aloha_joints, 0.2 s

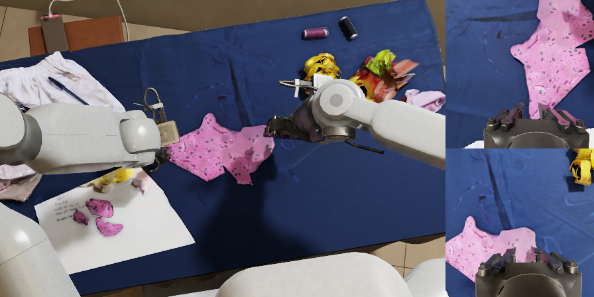R joints -5 31 -56 108 145 -22 51, 386 -130 54, 9 32 -94, -17 -93 -33, 28. L joints 135 72 -55 -105 -82 20 -7, 409 102 48, 19 -18 -97, -98 -12 -17, 28. Camera 125 21 1315, 19 -3 -98, -15 -99 0
[2.358, 1.253, -0.965, -1.833, -1.436, 0.357, -0.115, 0.31, -0.085, 0.543, -0.978, 1.889, 2.529, -0.377, 0.886, 0.31]

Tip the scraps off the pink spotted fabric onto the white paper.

[2.288, 1.227, -0.958, -1.876, -1.431, 0.366, -0.090, 0.40, -0.051, 0.505, -0.959, 1.929, 2.577, -0.405, 0.922, 0.40]
